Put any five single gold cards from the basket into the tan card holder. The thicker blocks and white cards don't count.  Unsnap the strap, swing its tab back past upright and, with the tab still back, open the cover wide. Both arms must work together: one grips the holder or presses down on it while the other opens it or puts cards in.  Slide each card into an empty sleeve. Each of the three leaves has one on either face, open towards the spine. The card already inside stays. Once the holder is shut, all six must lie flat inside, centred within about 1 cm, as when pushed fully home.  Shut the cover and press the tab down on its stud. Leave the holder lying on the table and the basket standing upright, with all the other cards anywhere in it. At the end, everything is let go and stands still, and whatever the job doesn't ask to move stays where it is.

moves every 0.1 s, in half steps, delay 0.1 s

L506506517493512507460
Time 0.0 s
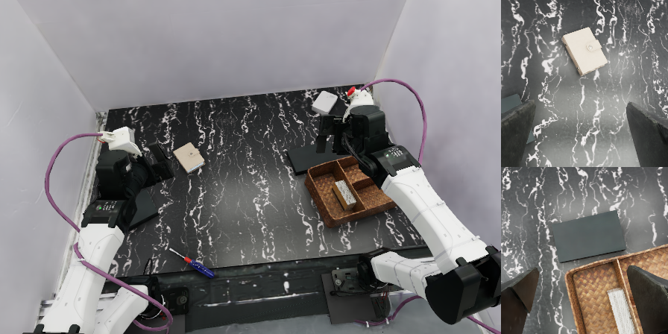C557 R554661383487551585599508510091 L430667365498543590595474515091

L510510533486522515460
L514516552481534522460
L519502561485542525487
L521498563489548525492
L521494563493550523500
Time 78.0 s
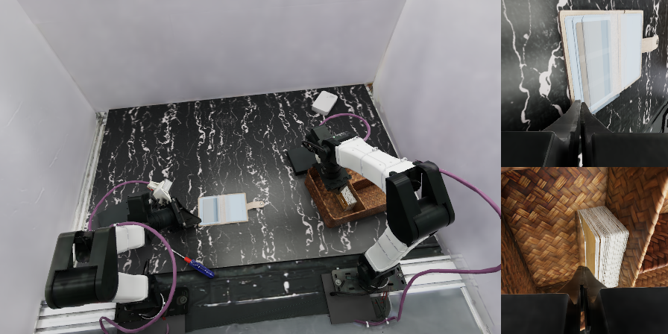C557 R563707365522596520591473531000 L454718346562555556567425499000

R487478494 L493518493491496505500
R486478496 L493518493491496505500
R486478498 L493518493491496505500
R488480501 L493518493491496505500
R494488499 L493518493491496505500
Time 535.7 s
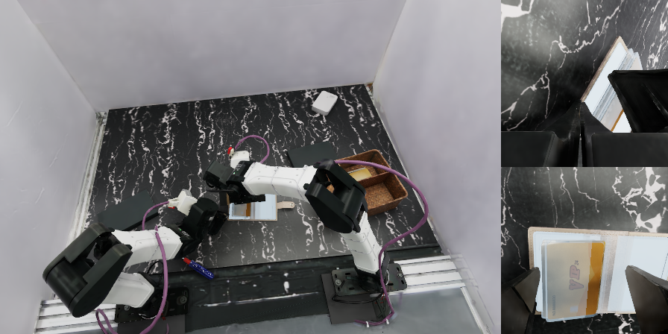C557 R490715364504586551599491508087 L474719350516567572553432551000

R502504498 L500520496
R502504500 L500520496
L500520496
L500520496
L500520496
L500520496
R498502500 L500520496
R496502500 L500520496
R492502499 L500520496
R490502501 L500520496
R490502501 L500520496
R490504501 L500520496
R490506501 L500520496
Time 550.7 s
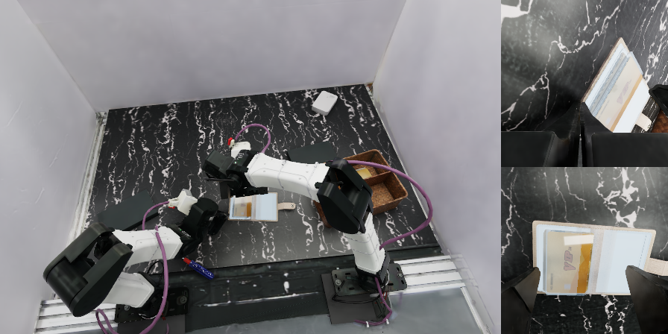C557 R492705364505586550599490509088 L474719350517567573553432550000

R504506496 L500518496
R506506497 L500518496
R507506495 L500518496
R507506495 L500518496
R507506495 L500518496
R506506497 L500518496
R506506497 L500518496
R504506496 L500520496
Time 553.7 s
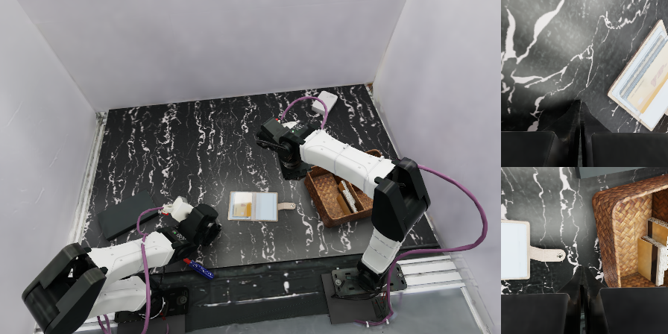C557 R533690369518590540596474514000 L469719340509577564561445557000

R570506469477486493500 L536456552523494476500
R581510463475486493500 L534462556521494478500
R566508469478488496500 L538462555521496478500
R564510467478488498500 L534468556520496480500
R562516463476486497500 L530472556518496480500
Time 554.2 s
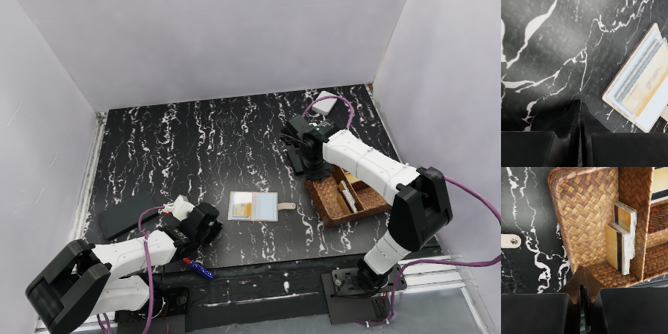C557 R548689366521592534594471518000 L470719342510576565559443557000

R571522456474486497500 L528478555518498482500
R559520462478488500500 L527478549516498482500
R546520463480488500500 L524478539514500485500
R534522468482488502500 L523476533514500485500
R530524467482490502500 L521476528511500487500
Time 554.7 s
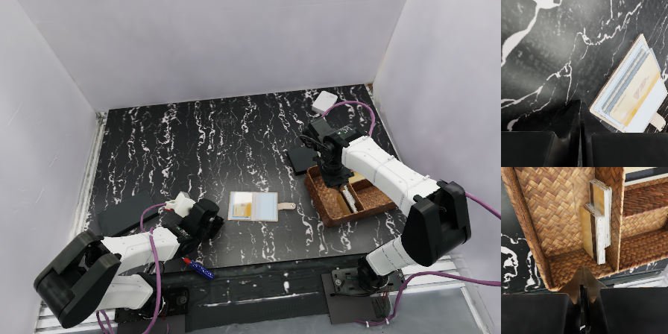C557 R561691359523594527592470524000 L471719346511573567557440556000

R525524473481492504500 L521478526511500487500
R517520478485492504500 L519478526511500487500
R512518481485492504500 L519478526511500487500
R508518483487492505500 L521478526511500487500
R508516485487494505500 L519478526511500489500
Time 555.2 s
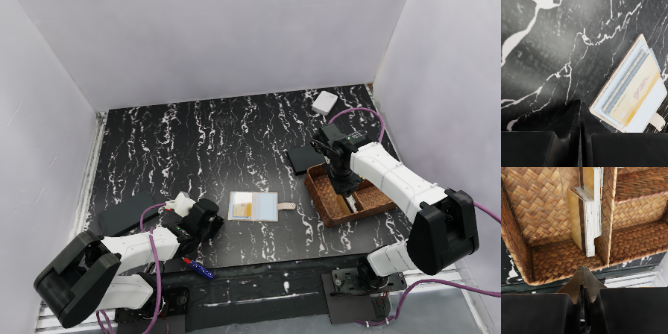C557 R566692355523594523592471527000 L471719346511573567557440556000

R508516485489494505500 L521478526511500489500
R507516487489494507500 L519478526511500489500
R503514488489496507500 L519478526511500489500
R497512494491496507500 L519478526511500489500
R490512497491496507500 L519478524511500489500
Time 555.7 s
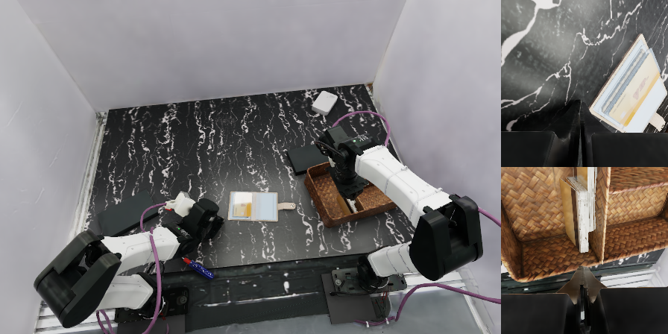C557 R569693353523595521591471529000 L471719346511573567557440556000

R490512497491496505500 L519478526511500489500
R490512497491496505500 L519478524511500489500
R490512497491496505500 L519478526511500489500
R492512497493498505500 L519478526511500489500
R494510499494498503500 L519478526511500489500
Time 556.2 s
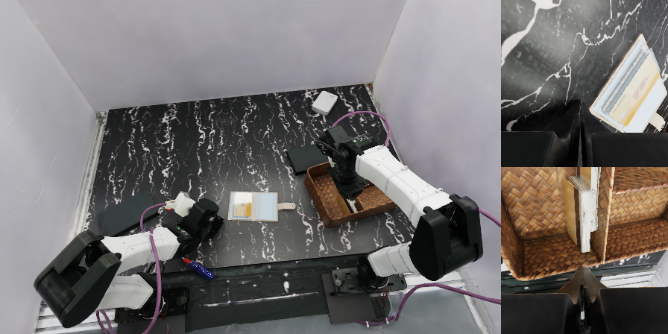C557 R569693353522595520591473531000 L471719346511573567557440556000

R496508500 L519478526511500489500
R498506500 L519478526511500489500
L519478526511500489500
L519478526511500489500
L519478526511500489500
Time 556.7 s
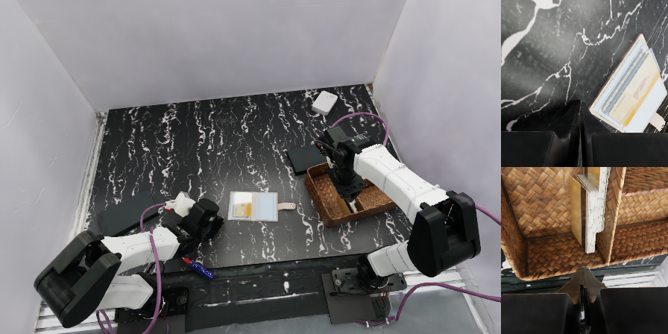C557 R568695352520596518591475532000 L472719346511573567557440556000

L519478526511500489500
L527476531509500489500
L532474538509500489500
L532474538509500489500
L532474538509500489500
L532476536509500489500
L534476538507500489500
L536478540507500489500
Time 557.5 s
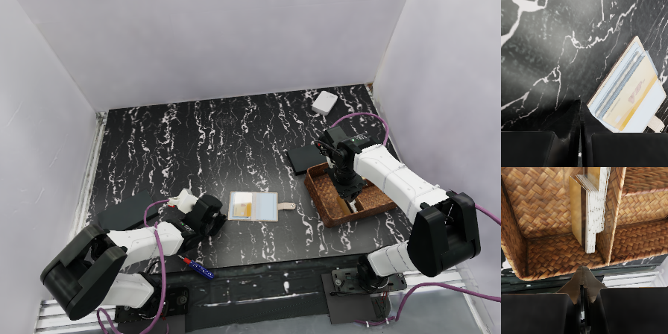C557 R568695352520596518591475532000 L473719348510574566558441557000

L536480538507500491500
L536484536507500491500
L534482534509500489500
L533482532509500487500
L531484526510500485500
